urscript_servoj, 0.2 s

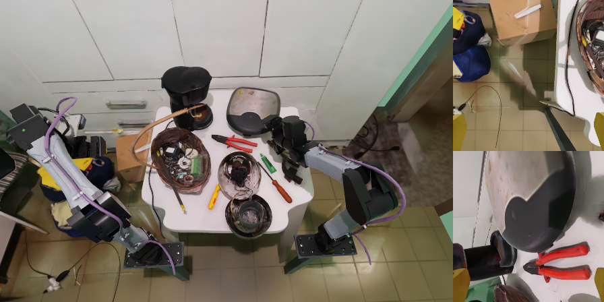R joints 20 89 50 7 -1 79, 416 -153 145, 79 30 -54, -43 -36 -83, 93. L joints 40 90 109 -88 17 36, 271 474 301, 45 0 -89, 2 -100 1, 93. Camera -178 38 957, 53 -1 -85, -5 -100 -2
servoj([0.3493, 1.5526, 0.8708, 0.1143, -0.0115, 1.3794]) # right
rq_move(0) # right
servoj([0.7039, 1.5647, 1.9027, -1.5423, 0.3001, 0.6235]) # left
rq_move(0) # left

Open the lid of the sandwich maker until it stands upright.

servoj([0.4140, 1.7646, 0.8682, 0.4679, 0.0728, 1.5969]) # right
